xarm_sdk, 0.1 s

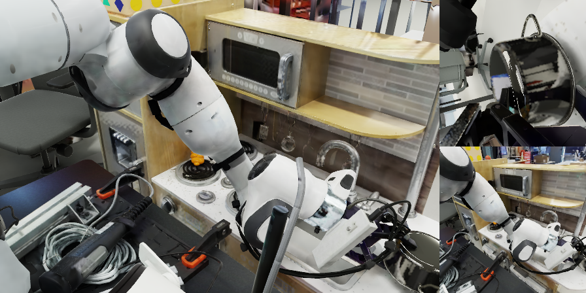R 646 -337 62, 49 -70 -53, -33 41 -85, 73. Camera -10 -490 650, 60 62 -51, 72 -70 0
arm.set_servo_cartesian([646.4, -336.7, 61.6, -121.7, -1.5, -144.2])
arm.set_gripper_position(696)

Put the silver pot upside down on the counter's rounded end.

arm.set_servo_cartesian([656.6, -335.5, 56.9, -121.3, 0.1, -144.3])
arm.set_gripper_position(309)
